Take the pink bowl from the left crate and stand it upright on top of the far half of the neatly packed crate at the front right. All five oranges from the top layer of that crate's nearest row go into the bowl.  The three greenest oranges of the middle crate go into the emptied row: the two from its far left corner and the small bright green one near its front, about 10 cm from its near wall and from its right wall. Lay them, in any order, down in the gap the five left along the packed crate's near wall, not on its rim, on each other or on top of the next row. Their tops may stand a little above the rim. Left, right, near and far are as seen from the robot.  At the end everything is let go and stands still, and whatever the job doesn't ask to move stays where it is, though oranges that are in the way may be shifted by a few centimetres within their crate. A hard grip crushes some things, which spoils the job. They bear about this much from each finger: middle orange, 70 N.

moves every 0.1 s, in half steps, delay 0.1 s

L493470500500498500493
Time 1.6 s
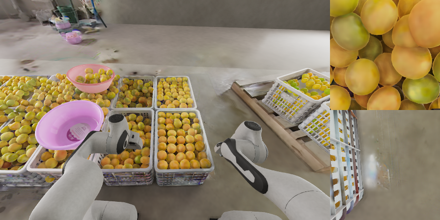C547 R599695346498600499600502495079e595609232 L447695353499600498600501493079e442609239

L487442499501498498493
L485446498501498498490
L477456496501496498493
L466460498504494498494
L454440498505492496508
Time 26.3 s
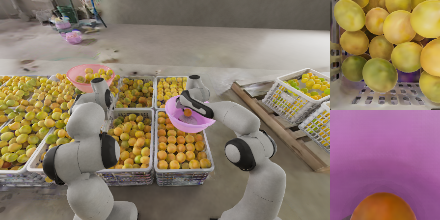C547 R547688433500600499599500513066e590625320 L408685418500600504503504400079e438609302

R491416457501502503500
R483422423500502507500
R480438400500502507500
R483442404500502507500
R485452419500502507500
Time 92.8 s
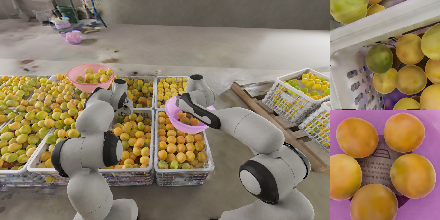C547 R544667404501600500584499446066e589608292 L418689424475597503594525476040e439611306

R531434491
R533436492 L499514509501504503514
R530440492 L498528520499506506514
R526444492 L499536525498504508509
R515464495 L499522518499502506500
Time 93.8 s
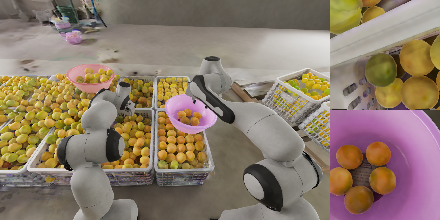C547 R557644402501600500584499445066e590607288 L418697429468595503590531470054e439614312

R505484496 L499506509
R505484496 L499508509499500502500
R504486498 L499508509
R504486498 L500508507498502503500
R504488498 L499506506
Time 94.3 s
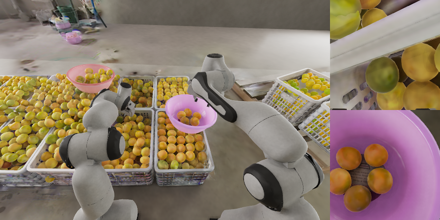C547 R558640402501600500584499445066e591607288 L418699431467594503589533469054e439615314

R502492497 L499504506
R498498496 L500502504
R497498498
R497498498
R497498498
R497500498
hold
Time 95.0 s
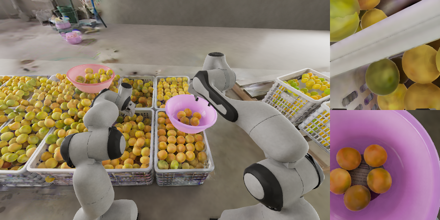C547 R559639401501600500584500446066e591607288 L418699431466594502589533469054e439616315

hold
hold
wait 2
L493516500
L486534501
L483548501
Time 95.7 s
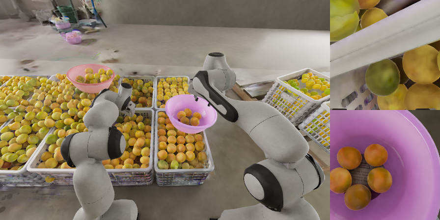C547 R559640401500600500584500446066e591606288 L417701431466594502589533469054e439616316

L483546501
L486534501
L488530500
L491522499
L495516501
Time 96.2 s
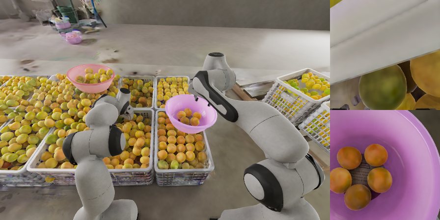C547 R559640401500600500584500446066e591606288 L413712432466594502589533469054e437619320

L495510501
L496512500
L496514500
L496512500
L493512500
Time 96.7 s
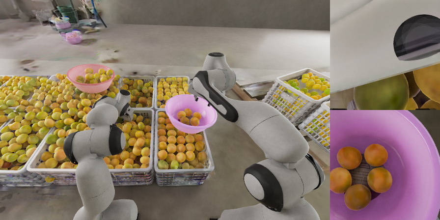C547 R559640401500600500584500446066e591606288 L412714432466594502589533469054e437620321

L493512500
L494514499
L496512500
L496514500
L494518499
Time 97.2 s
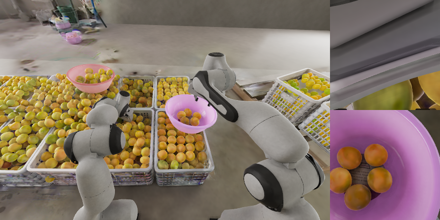C547 R559640401500600500584500446066e591606288 L411717432466594502589533469054e436621321

L494518499
L494516499
L496514500
L496514500
L496512500
L497512498
L497512498
L497512498
L497510498
L497510498
L497510498
L497510498
L497510498
L497510498
L497510498500498500495
L497510498500498500495
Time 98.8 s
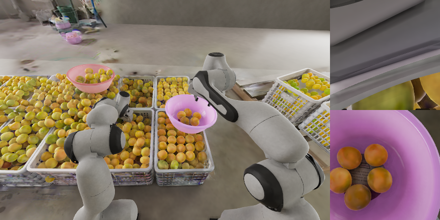C547 R559640401500600500584500446066e591606288 L411717432466594502589533469052e436621322

L497510498500498500495
L496510500500500500495
L496510500500500500495
L496510500
L496510500
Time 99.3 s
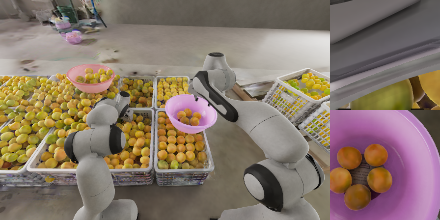C547 R559640401500600500584500446066e591606288 L411717432466594502589533469045e436621322

L496510500
L496510500
L496510500
L496510500
L496510500
L496510500
L496510500
L496510500
L496510500
L496510500
L496510500
L496510500
L496510500
L496510500
L496510500
L497506501500500500495
L500500500500500500507
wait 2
L503492499
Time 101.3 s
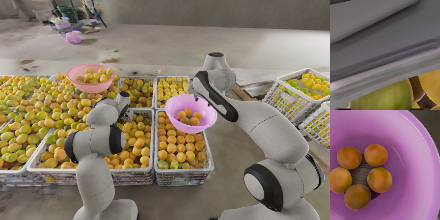C547 R559640401500600500584500446066e591606288 L411717432466594502589533469044e437621321

L503486499
L505476499
L507472497
L513458494
L515446490
L521428480501496494500
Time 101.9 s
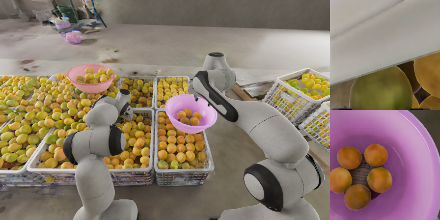C547 R559640401500600500584500446066e591606288 L413710431466594502589533469044e437619319

L522420471502492489500
L521416464501492487500
L522416462501492487500
L514452476501496491500
L505488491
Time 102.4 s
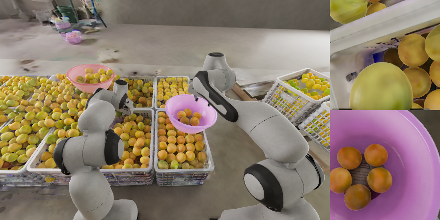C547 R559640401500600500584500446066e591606288 L419688424474597502594525476044e439612308

L499514502
L500506504
L500494500
L499494497
hold
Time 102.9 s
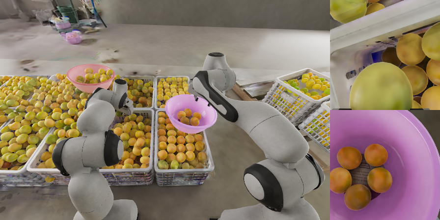C547 R559640401500600500584500446066e591606288 L418690424474597501594525476044e439611307

hold
hold
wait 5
L520480486
L539458470501498498500
L565436450502496497500
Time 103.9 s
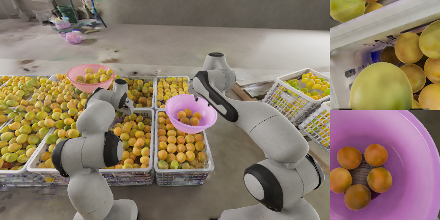C547 R559640401500600500584500446066e591606288 L421688423475597502594525476044e440610305

L570434441500494496500
L568444445499496497500
L562448451499496497500
L553458457
L547466460499496497500
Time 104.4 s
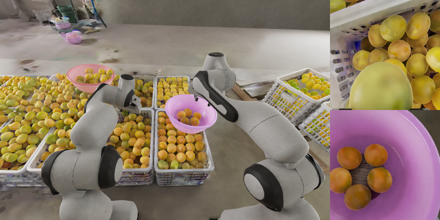C547 R559640401500600500584500446066e591606288 L439671408478597502595522479044e444605289

L548474463500496496500
L550476462500496496500
L551478458499496497500
L551480458499496497500
L552486459500496496500
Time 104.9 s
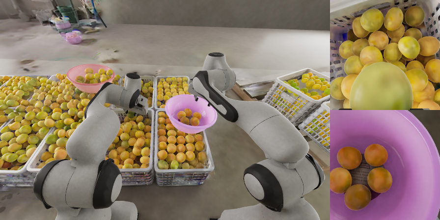C547 R559640401500600500584500446066e591606288 L451665399480598501596520482044e446603279

L552490459502496497500
L552494456499494497500
L553496457499494497500
L552498459500496496500
L553500457500496496500
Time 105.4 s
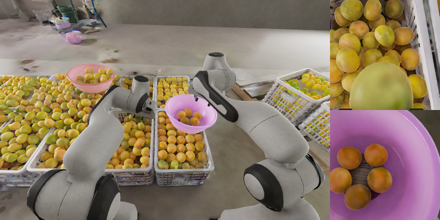C547 R559640401500600500584500446066e591606288 L466663387484599501598516486044e448603270

L552504456500496496500
L553506457500496496500
L553508457500494496500
L552510459502494497500
L554512460
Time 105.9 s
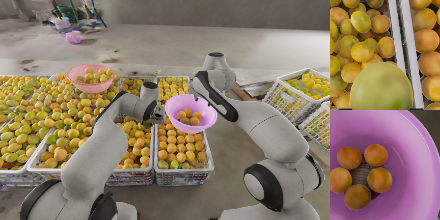C547 R559640401500600500584500446066e591606288 L478664377487599501599513489044e448603263

L552516459500496496500
L552518459499496495500
L549520461500496496500
L550522462502496497500
L551524461500496496500
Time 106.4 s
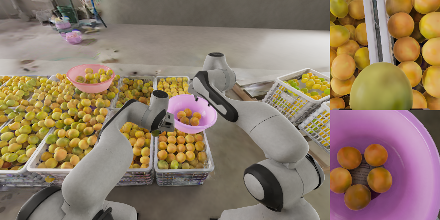C547 R559640401500600500584500446066e591606288 L493669366490599501599510493044e448604257

L549526461500496496500
L549526461499496497500
L550528462499496497500
L550526462500494496500
L549526464500494496500
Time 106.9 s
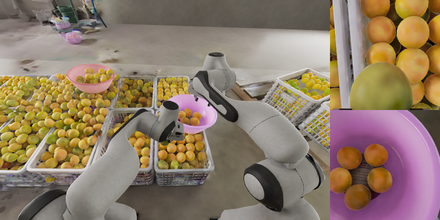C547 R559640401500600500584500446066e591606288 L505676356493600500600507496044e449605254

L550528460502496497500
L551528461500496496500
L550526462
L548526463499496497500
L552526463500496496500
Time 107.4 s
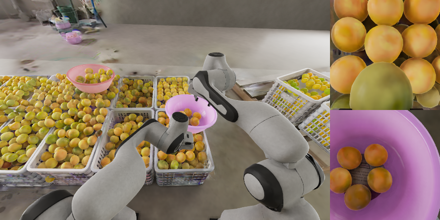C547 R559640401500600500584500446066e591606288 L519683345496600500600504500044e449605252

L553530462500496496500
L550528462500496496500
L550528462499496497500
L552528463499496497500
L539540474
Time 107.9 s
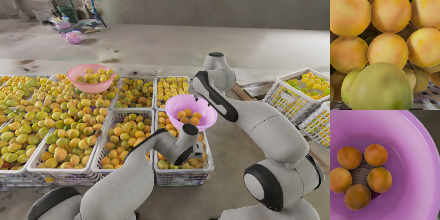C547 R559640401500600500584500446066e591606288 L532691335498600501600502503044e451605254

L526548483499498497500
L509546496
L505536499
L503518499500500500514
L502510501500500500511
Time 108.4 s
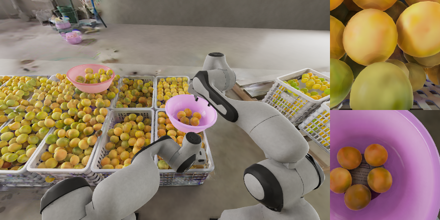C547 R559640401500600500584500446066e591606288 L535700333500600500600500504046e453604257

L502502504500500500507
hold
L500470500
L497438498
L474408489
